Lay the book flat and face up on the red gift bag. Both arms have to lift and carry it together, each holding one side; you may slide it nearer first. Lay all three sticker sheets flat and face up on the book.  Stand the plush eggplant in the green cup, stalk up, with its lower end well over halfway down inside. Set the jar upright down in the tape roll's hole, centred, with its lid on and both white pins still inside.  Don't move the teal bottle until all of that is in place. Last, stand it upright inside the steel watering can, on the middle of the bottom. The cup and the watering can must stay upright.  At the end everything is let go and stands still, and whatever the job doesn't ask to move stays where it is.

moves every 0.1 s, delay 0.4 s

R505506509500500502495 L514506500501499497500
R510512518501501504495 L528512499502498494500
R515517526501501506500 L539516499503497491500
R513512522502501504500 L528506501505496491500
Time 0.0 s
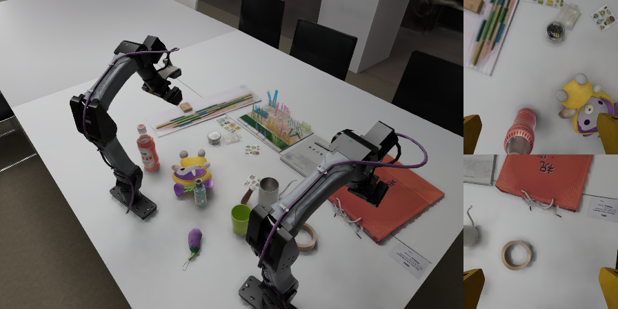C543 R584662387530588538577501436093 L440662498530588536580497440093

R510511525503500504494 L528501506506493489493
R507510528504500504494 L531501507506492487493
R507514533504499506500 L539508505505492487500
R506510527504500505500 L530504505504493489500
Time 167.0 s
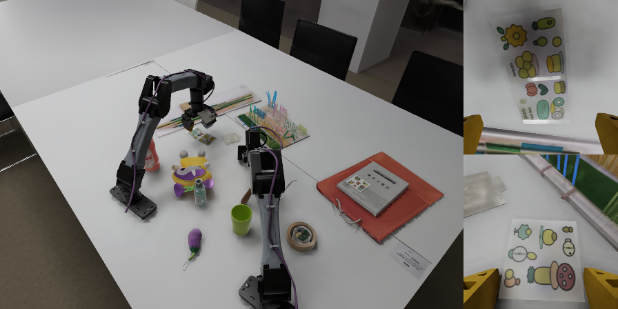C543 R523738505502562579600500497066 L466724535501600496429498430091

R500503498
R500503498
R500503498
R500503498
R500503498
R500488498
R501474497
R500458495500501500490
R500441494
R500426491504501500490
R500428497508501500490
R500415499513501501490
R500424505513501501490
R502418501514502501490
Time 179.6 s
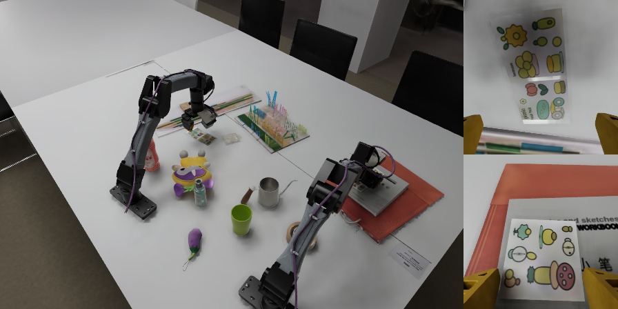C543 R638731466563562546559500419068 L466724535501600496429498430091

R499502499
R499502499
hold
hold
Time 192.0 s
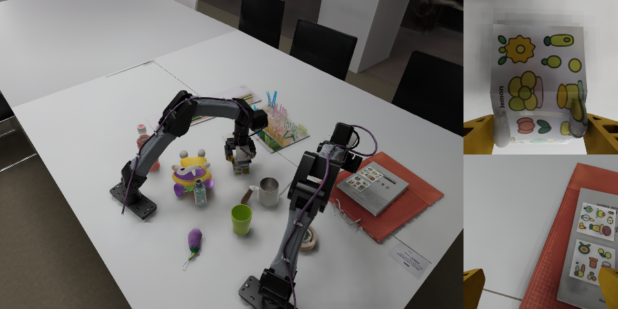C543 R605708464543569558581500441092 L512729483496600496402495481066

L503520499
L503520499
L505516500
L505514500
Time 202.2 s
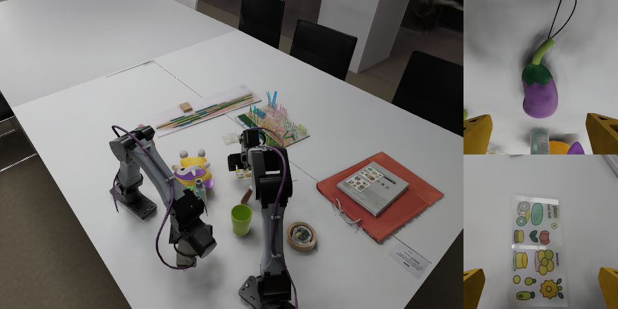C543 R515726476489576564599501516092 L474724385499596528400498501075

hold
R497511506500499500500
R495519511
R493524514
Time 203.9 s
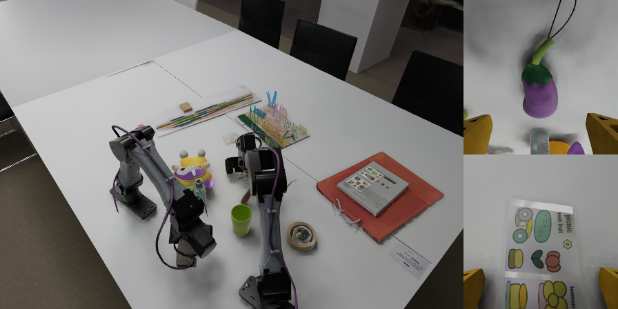C543 R513738483488575565598500518092 L474724385499596528400498501075

R500505497
R500505497
R500505497
R500505497
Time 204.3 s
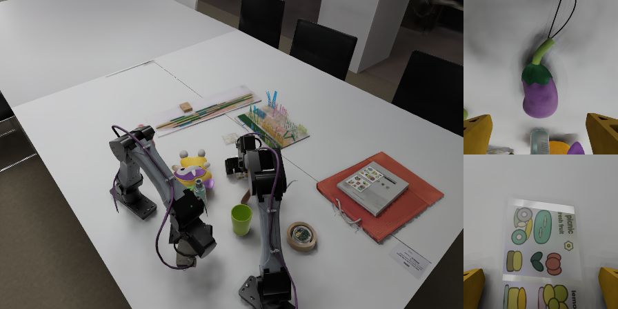C543 R513738483488575565598500518092 L474724385499596528400498501075

R500504497
R500504497
R501504497
R501504497
R501504497
R501504497
R501504497498500499466
R501504497498500499467
R501504497498500500481
R501504496498500500494
R500504496498500500494
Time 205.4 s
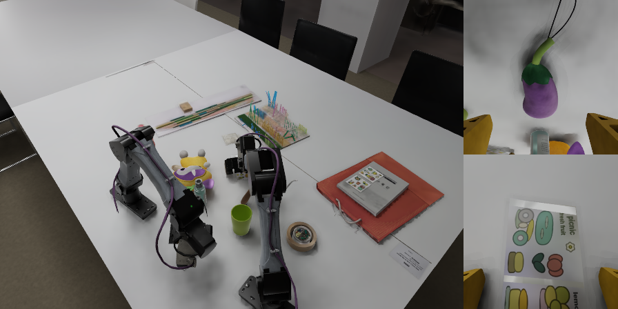C543 R512738484488574566598500518085 L474724385499596528400498501075

R500504496498500500494
R500503497498500500504
R500503497
R500503497
R500503497
R500503497
R500503497
R500503497
R500503497
R500503497
R500503497
R500502498
R500502498
R500502498
R500502498
R500502498
R500502498
R500502498
R500502498
R500502498
R500502498
R500487498
R501473498
R502453498501500500500
R503434500503501500500
R511413503508503501500
R510416512512503501500
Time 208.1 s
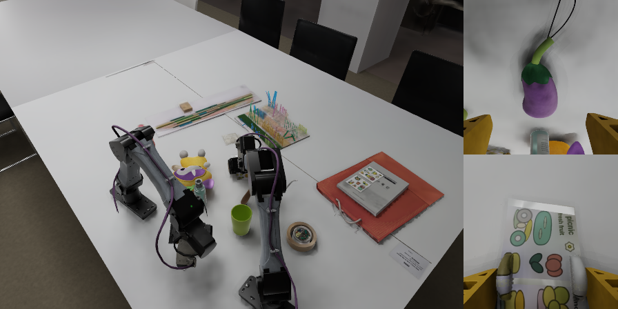C543 R512738483488575565598500518066 L474724385498596528400498501075

R508419523517503502500
R504430529519502502500
R512417526521504502500
R512419527521504502500
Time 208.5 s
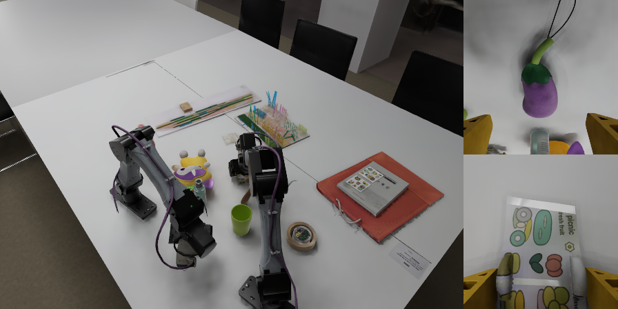C543 R513736475489583555598501518066 L474724385498596528400498501075

R511419529522504502500
R510425531522504502500
R509433530521503502500
R509435530520503502500
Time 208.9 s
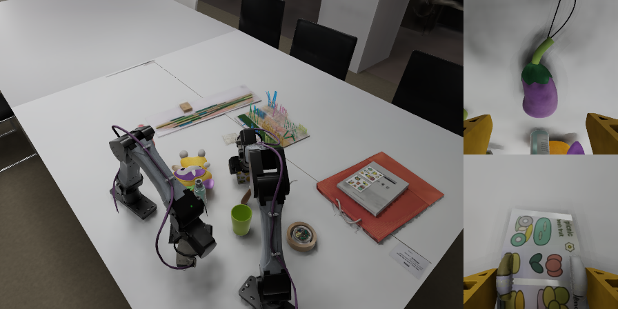C543 R514731473489584553598501518066 L474724385498596528400498501075

R509435531521503502500
R522423523521507501500
R534421511518510501500
R542438502513511500500
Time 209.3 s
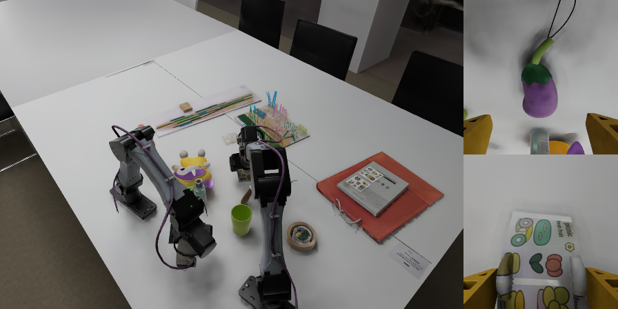C543 R515727473490583555598501518066 L474724385498596528400498501075

R546462495507512500500
R545484491501512499500
R531498491498509499500
R531502489497509499500
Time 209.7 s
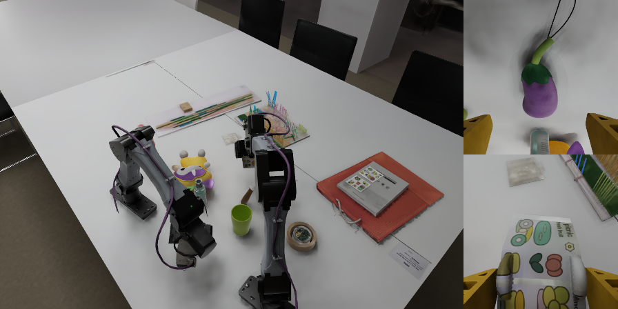C543 R521708478492574567599501512066 L474724385498596528400498501075

R534500488498510499500
R542497486499512499500
R535498488500510499500
R535503487498510499500
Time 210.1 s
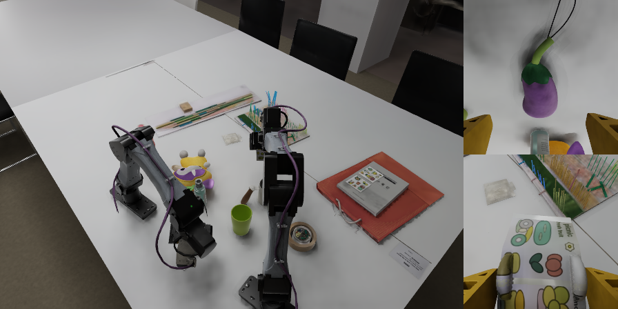C543 R534700476499572570600501501066 L474724385498596528400498501075

R535508486497510499500
R541510484496512499500
R534509487497510499500
R534508486498510499500
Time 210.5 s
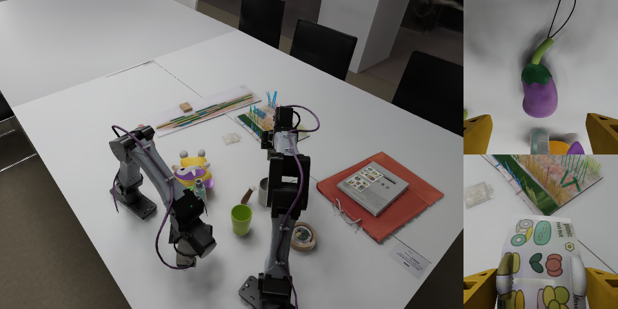C543 R544697473505572569600501492066 L474724385498596528400498501075

R535507486498510499500
R541508484498512499500
R534507487498510499500
R534506487498510498500
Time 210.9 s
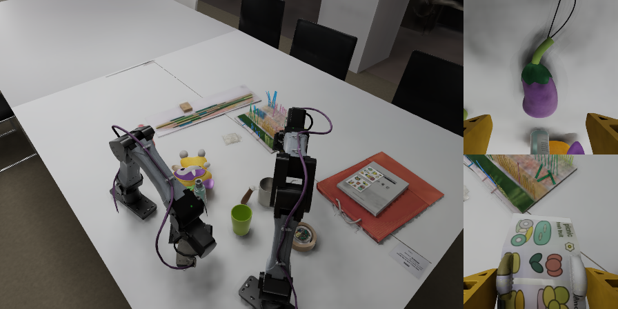C543 R557698470512574566598502481066 L474724385498596528400498501075

R535505487498510498500
R541504486499512499500
R535503489499510498500
R535502490500511498500
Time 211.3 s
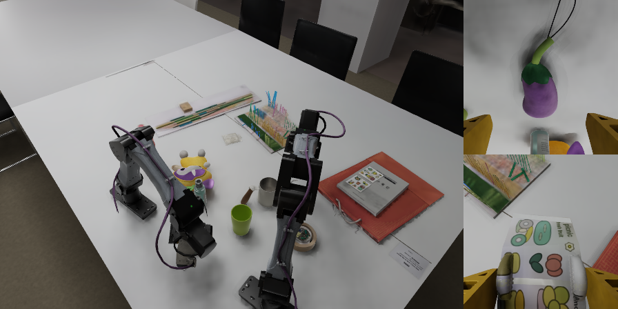C543 R567698466518575564596502472066 L474724385498596528400498501075

R536501491500511498500
R543500490500512498500
R537500493500510498500
R538503494500510498500
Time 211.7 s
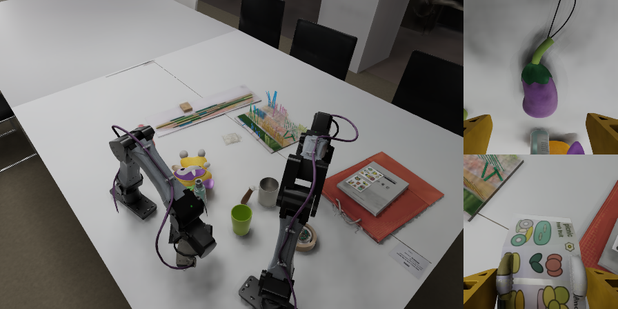C543 R579699461524576560592501461066 L474724385498596528400498501075

R538509494499510499500
R544513492499512499500
R538515494498510499500
R538520494497510500500
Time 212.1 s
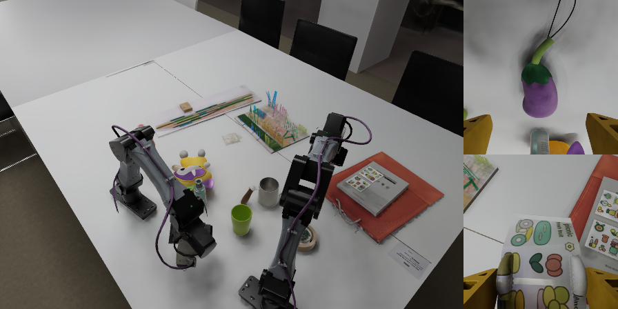C543 R590697457531575558588501452066 L474724385498596528400498501075

R539521495497510500500
R546521493497511500500
R537521494497509499500
R537523493497510500500
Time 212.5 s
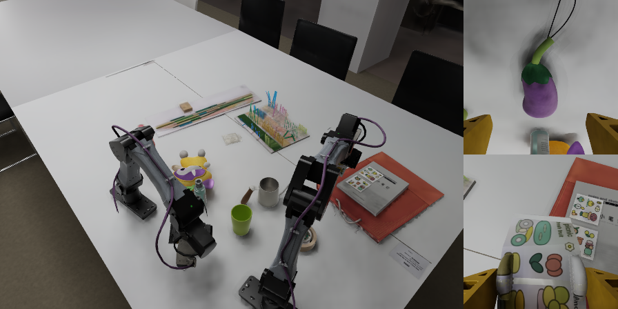C543 R601695454537574556582502443066 L474724385498596528400498501075

R538524493497510500500
R545525493498511500500
R538525493498509500500
R537528492497509500500
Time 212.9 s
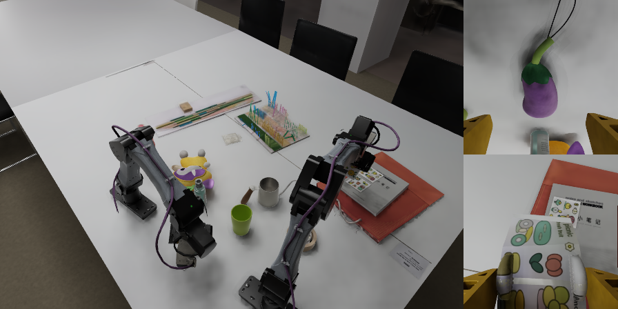C543 R612696450542575552577501436066 L474724385498596528400498501075

R538530494498509499500
R542531494498509499500
R537530494498509499500
R531531497499507499500
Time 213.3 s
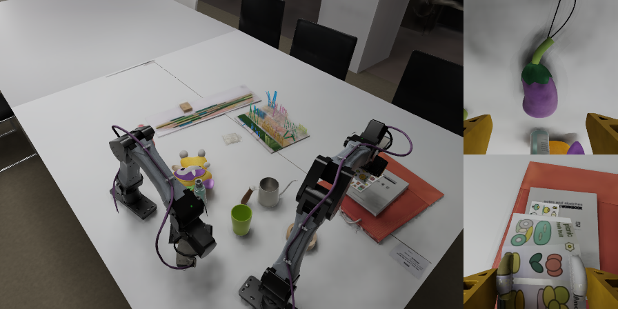C543 R623699447546575548570502429066 L474724385498596528400498501075

R524530501499505498500
R521529504500504498500
R522528504500504497500
R521525504501504496500
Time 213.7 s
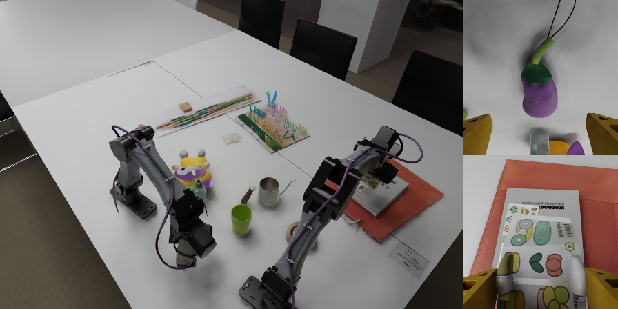C543 R632704443549576543565501424066 L474724385498596528400498501075

R521522504501504496500
R519522505501504496500
R518524504500504497500
R517525504500504497500
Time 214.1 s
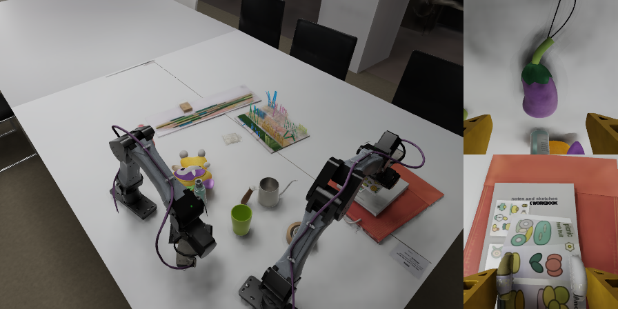C543 R635709442548578540563501422066 L474724385498596528400498501075

R517524503500503497500
R516520504501503497500
R515518504501503497500
R513518505500502497500
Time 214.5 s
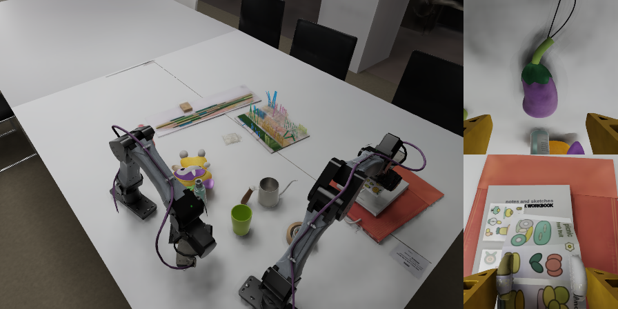C543 R637711442550577540561501421066 L474724385498596528400498501075

R512518505500502497500
R511518505500502497500
R511517505500502497500
R509514504
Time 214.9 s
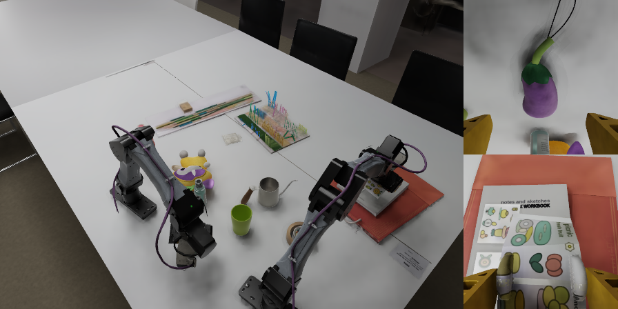C543 R638712442550577539560501420066 L474724385498596528400498501075

R507507503
R505500502
R503496502
R501497501
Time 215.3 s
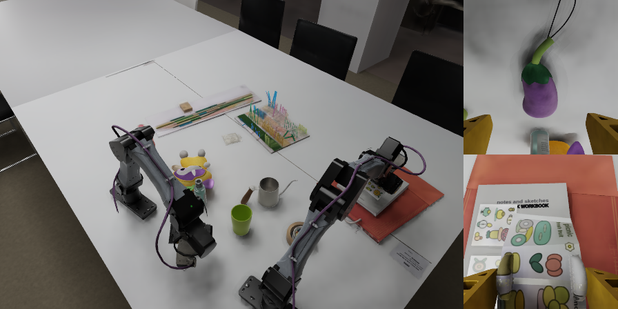C543 R640716442551577538560500420066 L474724385498596528400498501075

hold
hold
hold
R503510502
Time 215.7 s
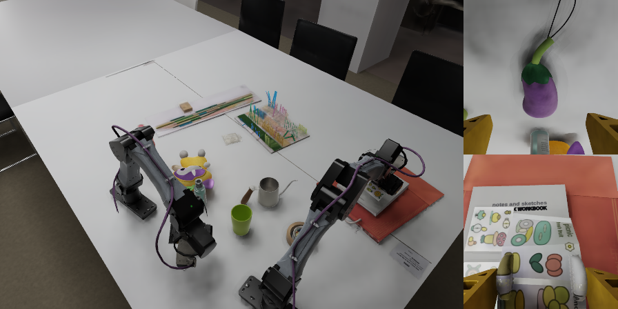C543 R641717443553576538559500419066 L474724385498596528400498501075

R506519503
R508525504
R507527504
R507521504
R506512504
R505508504
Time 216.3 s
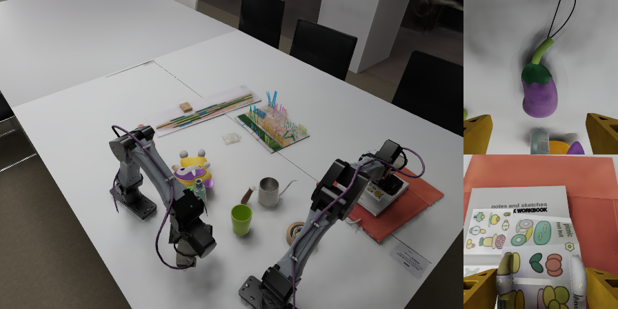C543 R642719444553575538559500419066 L474724385498596528400498501075

R503507503
R502509502
R501512501
R500515499
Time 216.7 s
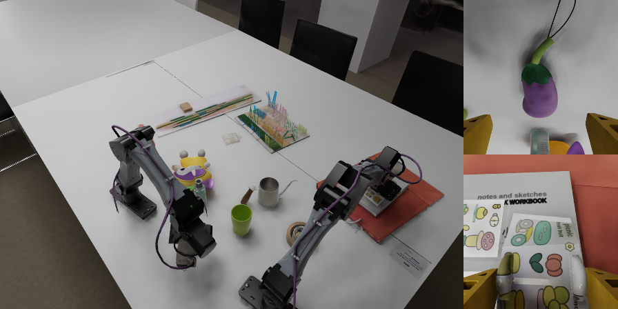C543 R643726444553576537558499419066 L474724385498596528400498501075

R499516498
R498515498
R497514497
R496514496
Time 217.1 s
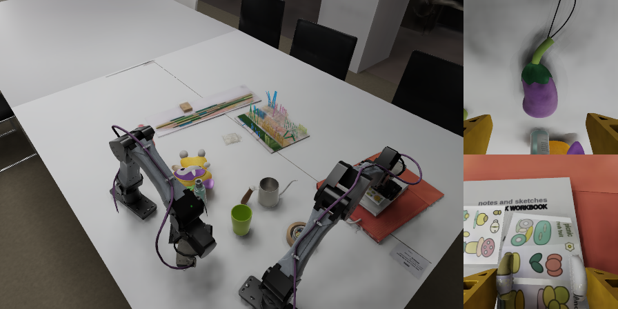C543 R645726445554575539558500419066 L474724385498596528400498501075

R496513496498499502500
R496514496498499502500
R495514496498499502500
R496512497498499502500
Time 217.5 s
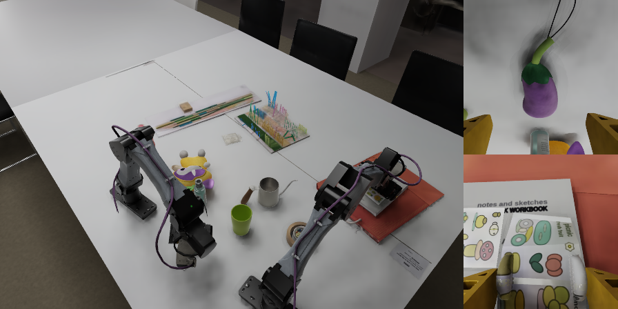C543 R645727446555574539558500419066 L474724385499596528400498501075

R497507498
hold
hold
hold
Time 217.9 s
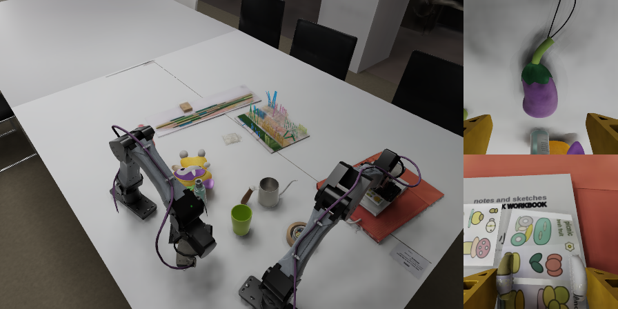C543 R645729445554575539558500419066 L474724385499596528400498501075

R499498501
R499498501
R500498501
R500497501
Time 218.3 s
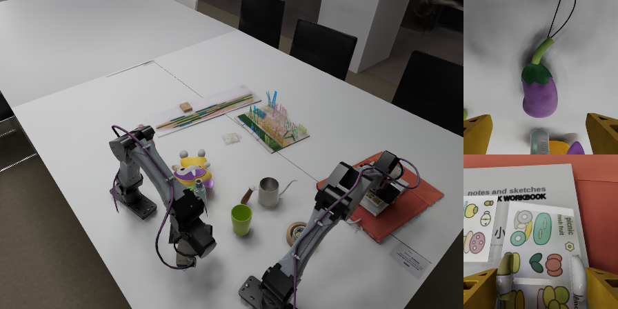C543 R644731444553576538558499419066 L474724385499596528400498501075

R500497501
R500497501
R500497501
R500497501500500500519
R500497501500500500519
R500497501500500500512
R500497501
R500497501
R500498501
R500498501
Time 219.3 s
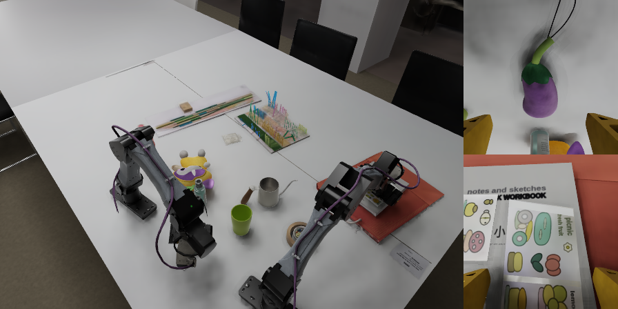C543 R644731444553576538558499419083 L474724385499596528400498501075

R500498501
R500498501
R500498501
R500498500
R500498500
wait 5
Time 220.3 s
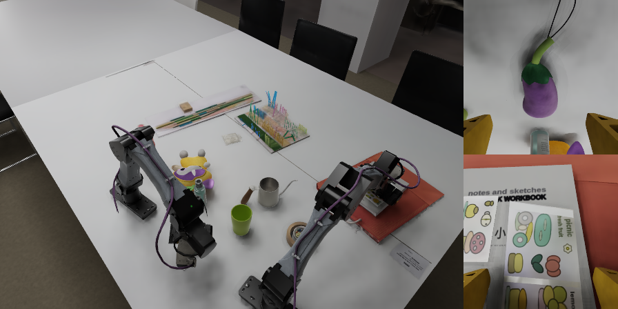C543 R644731445554576538558499419083 L474724385499596528400498501075

L501510498
L502518497500502500500
L502524496
L502528496
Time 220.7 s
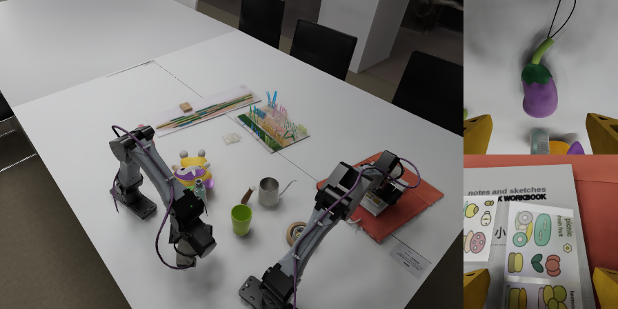C543 R644731444553576538558499419083 L474724385499596528400498501075

L501530498501503501500
L500525499
L500523499
L499522500
L499523501
L498524502
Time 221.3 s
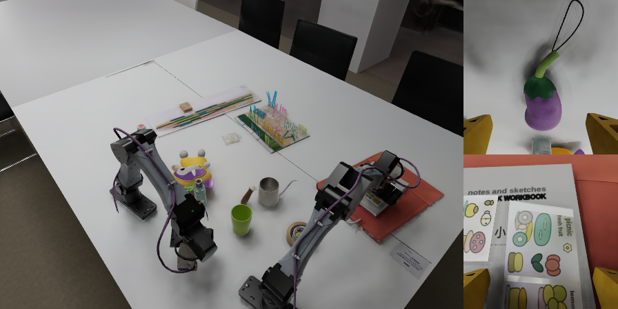C543 R644731444553576538558499419083 L475728384499596528400499501075

L499524502
L498521502
L498518502
L498516502
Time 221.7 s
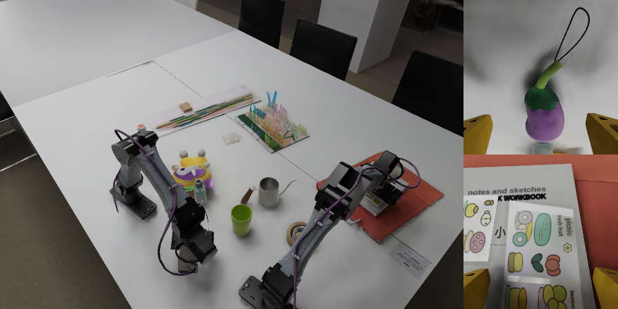C543 R644731444553576538558499419083 L475730383500596527400499502075

L498515502
L498515503
L497515503
L498512502
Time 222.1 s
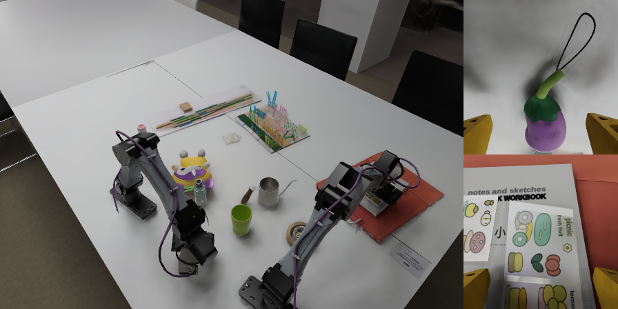C543 R644731444553576538558499419083 L475732383500596527400499502075

L499507501
L501502499
hold
hold
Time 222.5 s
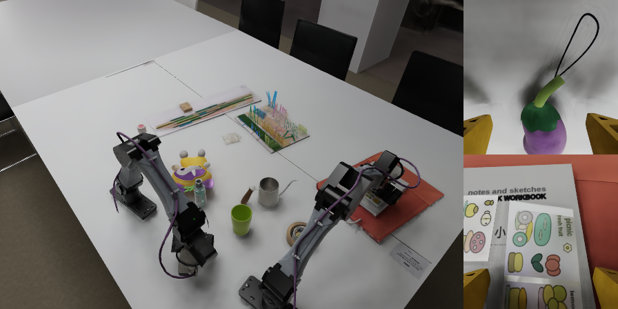C543 R644731444553576538558499419083 L475735384499596528400498503075

L499499501500500500460
L499499501500500500460
L499499501500500500460
L500499500500500500479
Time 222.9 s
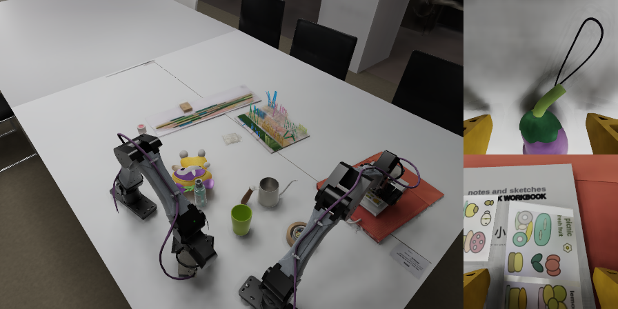C543 R644731444553576538558499419083 L475736384499596528400498504075

L500499500499500500488
L500498500499500500492
L500499500499499500492
L500498500499499500492
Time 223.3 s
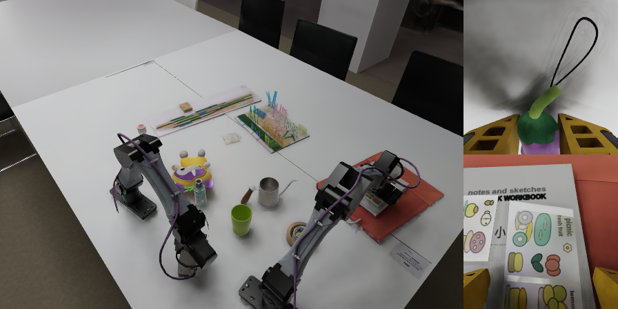C543 R644731444553576538558499419083 L475736384499596528400498504025

L500498499
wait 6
R500494500 L500483500
R500487500 L500468500
R500481500 L503456501495497499490
R500475500 L506449501491494499490
R500471500 L507450504485490500490
R499469500 L508455508482487501490
R499466499 L507462509479486502490
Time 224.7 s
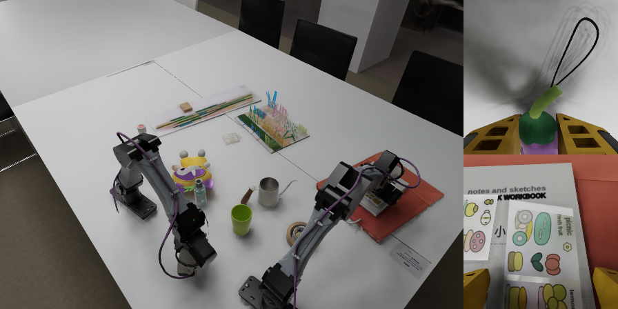C543 R644730444553576537558499419083 L475733384500596528400498504023

R498465498502500499500 L507466507477486503490
R496463497502500498500 L507471505476486503490
R495460496503500498500 L507475505476487503490
R494459495503499497500 L508477504475488502490
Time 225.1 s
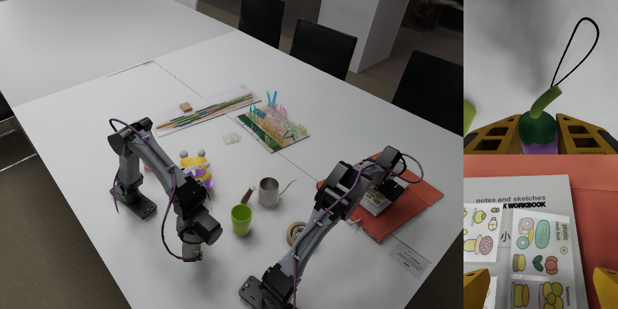C543 R645725445553576537558499419083 L479719386501599513400502493023

R493459495503499497500 L509478503474489500490
R492461494503499497500 L513477501472489497490
R491466492 L516476499471490495490
R489470491501500499500 L520474498470491493490
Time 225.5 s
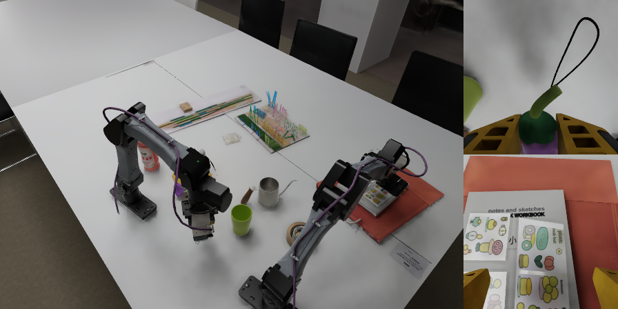C543 R644716444554575538558499419083 L482710391500600491403498476023

R488474490501500499500 L523473498470492491490
R487475489 L525473498470493489490
R486476489501499499500 L526473499470494487490
R485480488 L529474500469496485490
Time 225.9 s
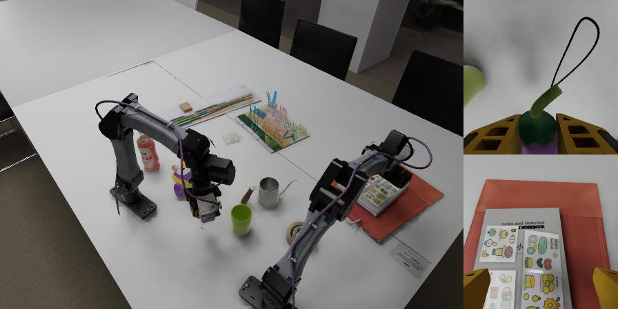C543 R643704443557571542559500419083 L485704397504595470408492462023

R485483488500499500500 L531473502469497484490
R483492486499499502500 L534472503469498481490
R480499484497499503500 L535470504470500479490
R480510484495499505500 L534468504473502477490
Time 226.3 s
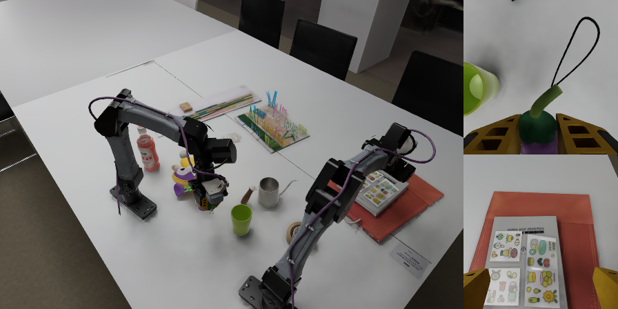C543 R641693441559568544559501419083 L490699401515585449413487453023

R481515486494499506500 L532467503476504476490
R483518488494499506500 L528471502480505478490
R486516491495499505500 L520478499485505482490
R487511491496499504500 L517485499488506485490
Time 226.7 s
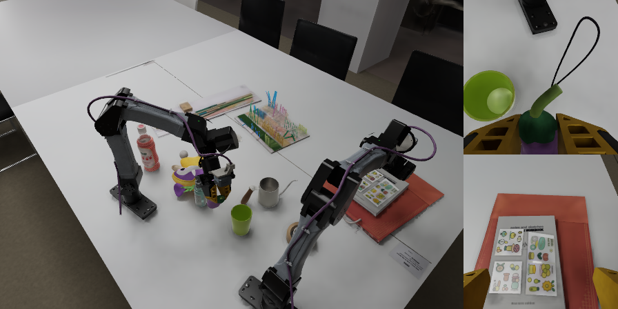C543 R637688438559567544559501419083 L497696406528567431416483449023

R487506492497499503500 L516490500489506487490
R487504492498499503500 L516493502490505488490
R487504492498499503500 L516496504491504488490
R487505493497499503500 L514496503492504488490
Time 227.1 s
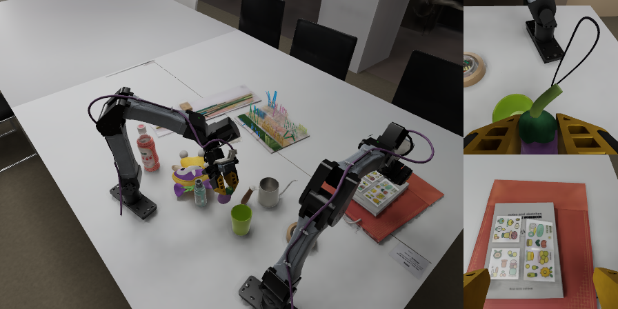C543 R634692435556572541559500419083 L503689409538550422414489451023

R487507493497499504500 L514495503492504488490
R487507493497499504500 L514495503492504489490
R489507494497499503500 L512496502493504491490
R490506495498499503500 L509496501494504493490
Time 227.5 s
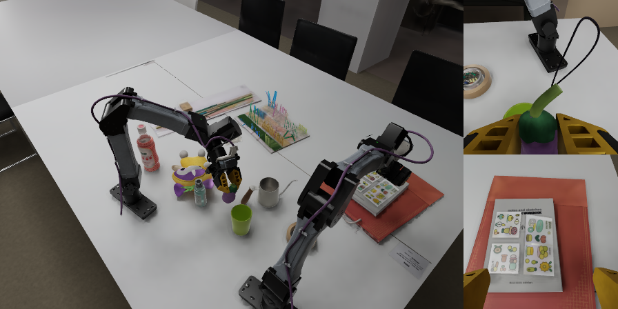C543 R633691433555573541559500420083 L506688410540542419412491452023

R491506496 L506496499496504494490
R492507496 L505497499496503495490
R492506497 L505498500497503495490
R492506497 L505498500497503495490
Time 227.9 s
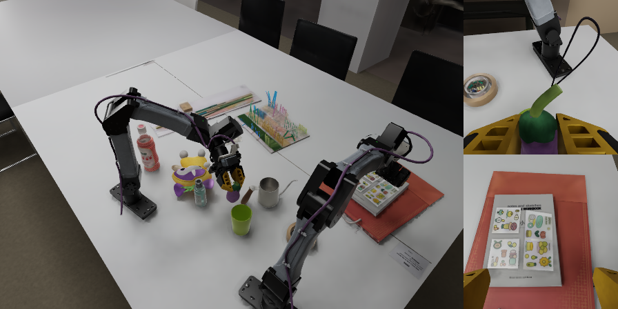C543 R631691432554574540560500420083 L509688411542537417412495453023

R494504498 L504499500498502497490
R496502499 L503498500499501497490
R498501499 L502498500
hold
